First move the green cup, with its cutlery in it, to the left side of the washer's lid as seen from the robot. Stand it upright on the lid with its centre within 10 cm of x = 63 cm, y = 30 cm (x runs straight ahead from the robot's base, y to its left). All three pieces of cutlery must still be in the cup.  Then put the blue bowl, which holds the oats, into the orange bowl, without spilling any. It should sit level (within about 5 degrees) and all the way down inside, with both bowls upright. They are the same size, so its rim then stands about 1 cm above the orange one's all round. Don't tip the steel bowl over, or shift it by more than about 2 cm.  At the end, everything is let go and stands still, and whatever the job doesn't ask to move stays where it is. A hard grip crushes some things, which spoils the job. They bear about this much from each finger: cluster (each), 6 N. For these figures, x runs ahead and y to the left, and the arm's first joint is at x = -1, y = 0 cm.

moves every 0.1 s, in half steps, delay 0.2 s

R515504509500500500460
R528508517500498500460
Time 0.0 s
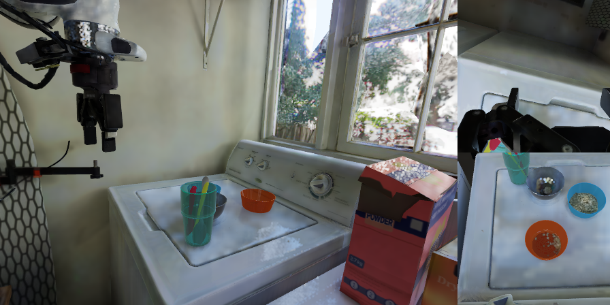C510 R431527364501600502425500566084e338468287

R554512533500498500460
R575516545498496500460
R581514546498496500461
R589516547496494500470
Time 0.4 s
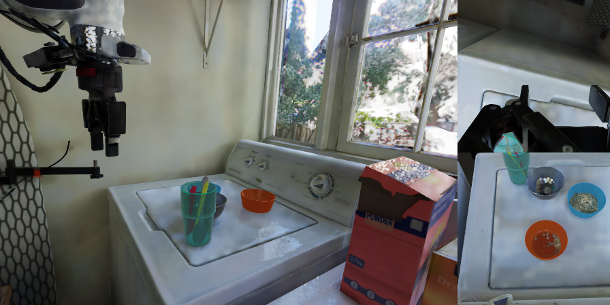C510 R434528366501600502425500566060e340466289

R595516549496494500478
R601516548496494500487
R584510538496496498495
R584510538496494498500
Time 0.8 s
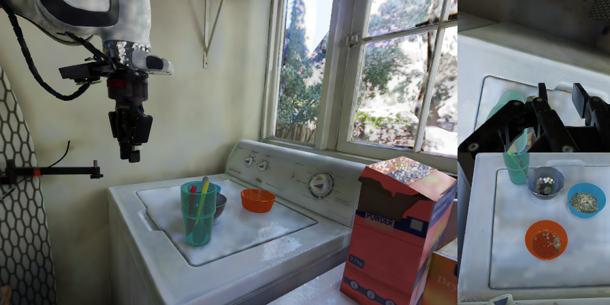C510 R444532373501600502424500565027e350460297

R589510541498494498500
R591510543498494498500
R582508536498494498500
R576508533496494498500
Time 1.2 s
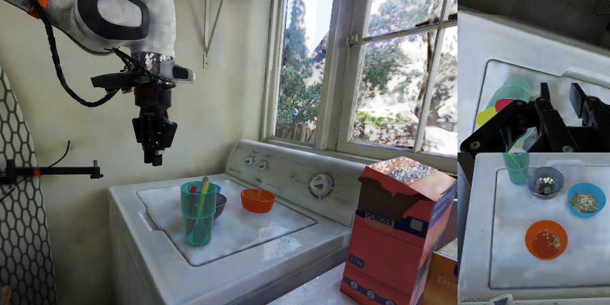C510 R455534379500600501423500564025e360456305

R567506527498496498500
R561504524
R554502521498496496500
R548500515498496496500
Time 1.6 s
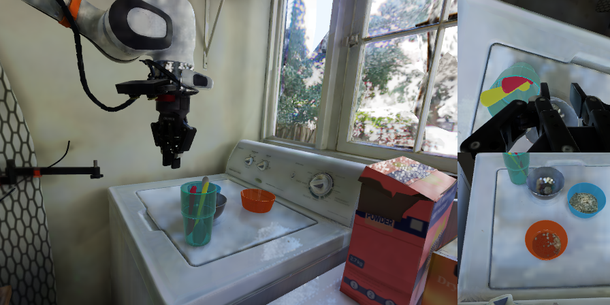C510 R463536384500600500422500563025e368454311

R541500512498496496500
R535498509
R533498507
R533498507
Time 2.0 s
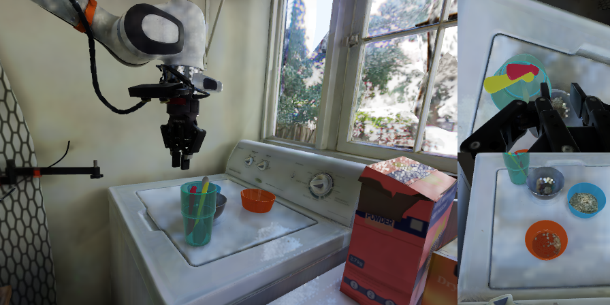C510 R467537387500600499422500562025e373454315

R533498507
R533498505
R528498503
R526496499
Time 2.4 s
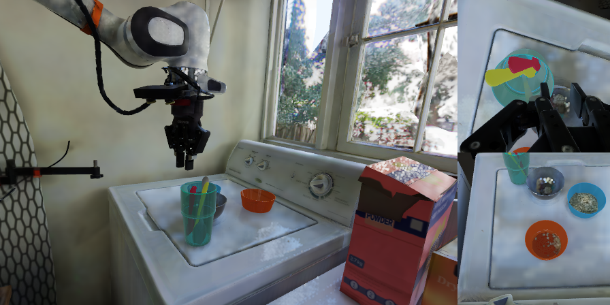C510 R469538388500600499422500562025e375454316

R522496498
R520494496
R518494496
R518494496
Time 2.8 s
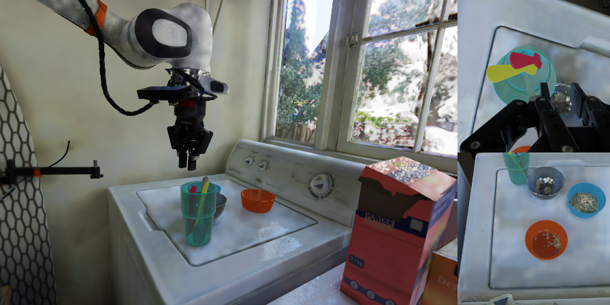C510 R471538389500600499422500562025e376454317

R514496497
R510498499
R506500499
hold
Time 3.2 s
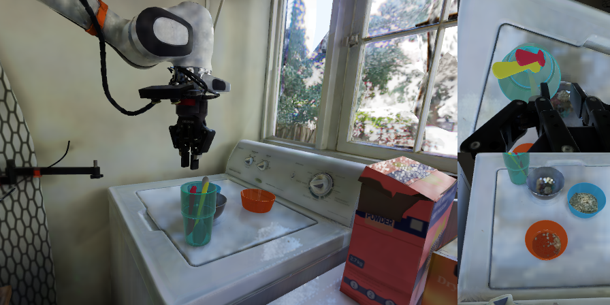C510 R472537388501600499421502561025e377454317

hold
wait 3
R490510503504498498500
R483522508506498495500
R477550508506500497500
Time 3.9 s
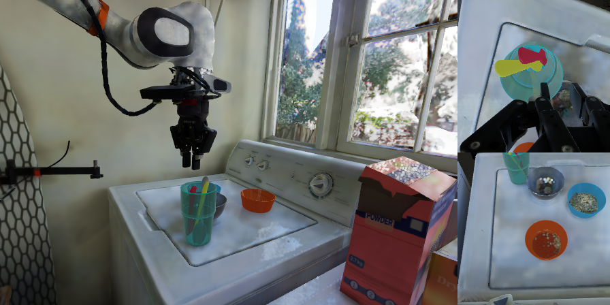C510 R473537389501600499421502561025e377454318

R470572505
R472578503
R474576503
R480560504504502500475
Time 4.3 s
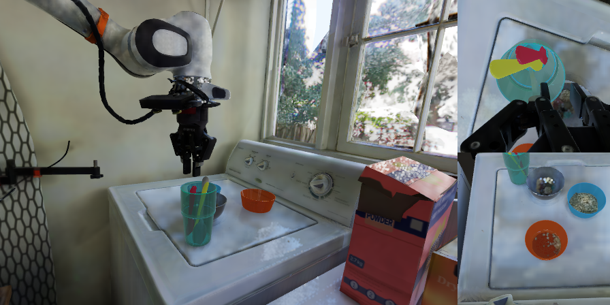C510 R473543389503600500420503560025e377454318

R482546506504502500475
R482528506504502500479
R482516504504502502487
R482508504
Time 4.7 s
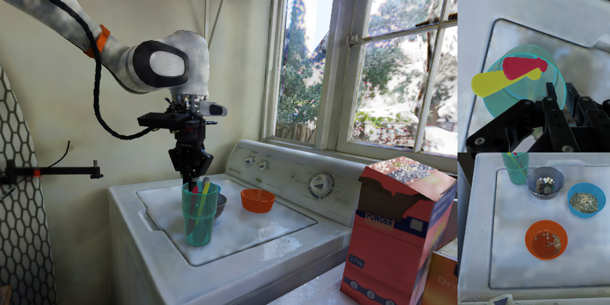C510 R473552389504600501420503560009e378454319

R482506504
R482506504
R482506504
R482488504
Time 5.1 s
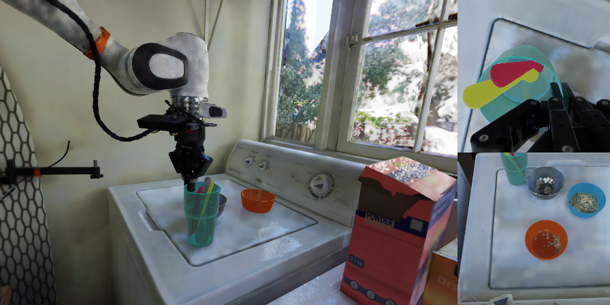C510 R473552389504600501420503560003e378454319

R482470504
R486432503
R488394501
R490376499
R490370499
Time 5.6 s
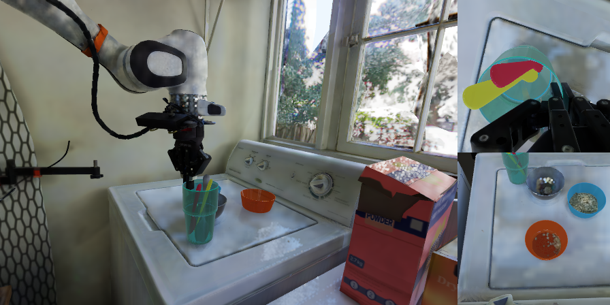C510 R472550390504600502420502560003e377454318

R490406501
R492442501
R492472501
R492486501
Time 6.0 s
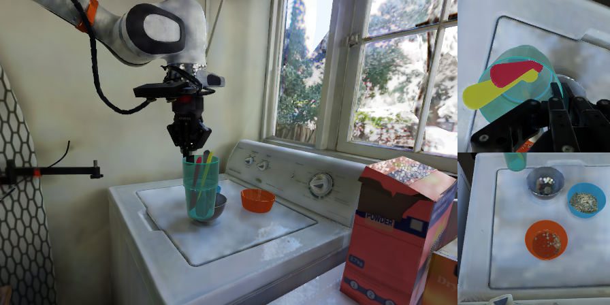C510 R471535390505600503420502561003e373454315

R494488501
R494488501
R496488502
R500490504
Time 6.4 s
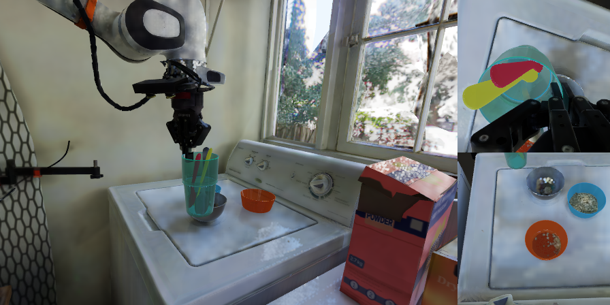C510 R471533389504600503420502561003e373454315

R502494504
R502500504
hold
hold
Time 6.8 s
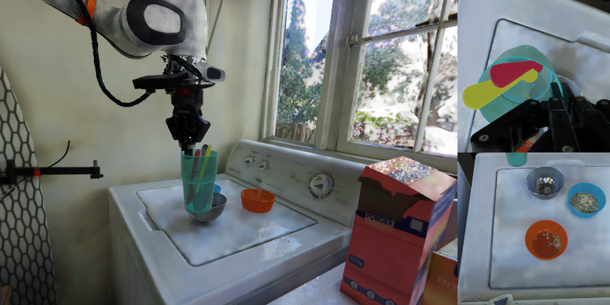C510 R470532390503600503420501560003e373454315

hold
hold
hold
hold
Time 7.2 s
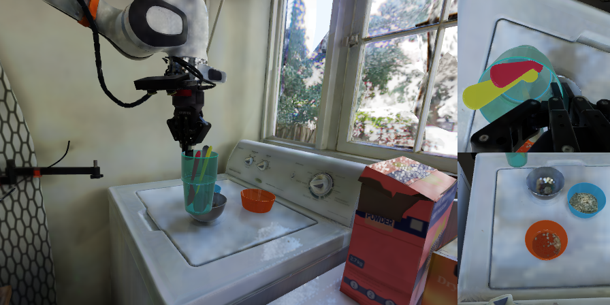C510 R471532390503600502421501561003e374454315

R495498515500498498497
R491498531500494498497
R486498558498490498497
R484500580498486500497
R486502582498486500497
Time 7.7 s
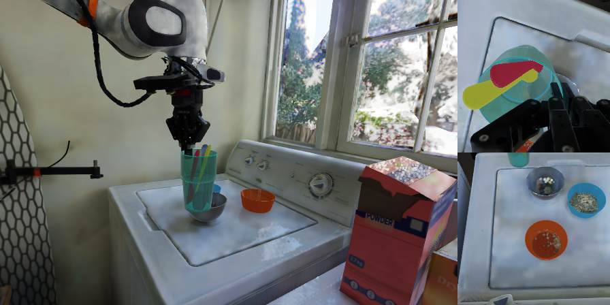C510 R469532392503600502420501560003e374454316

R487504586498486502497
R489504586498486502497
R487502590498484502497
R491502569498488502497
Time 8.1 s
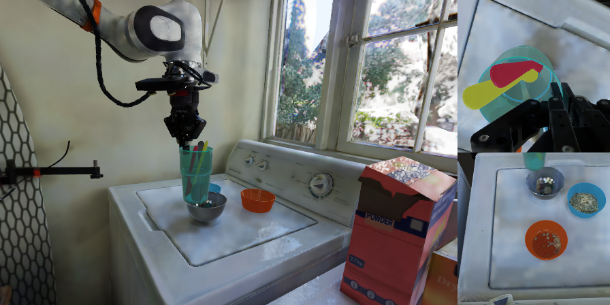C510 R466532405503600502416502553003e377454320

R491502571498488502497
R491500575498486502497
R489500586498486500497
R491500571498488500497
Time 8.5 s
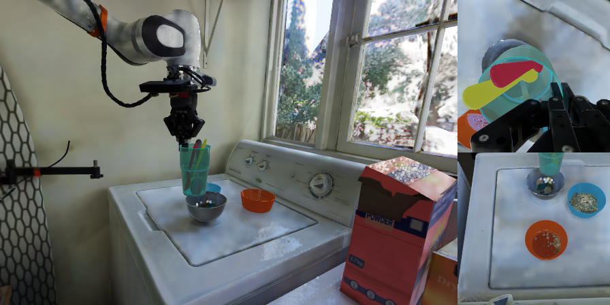C510 R463532417503600502412502547003e382455326

R491502573498488500497
R491502575498486500497
R490500585496484500497
R495500569496488500497
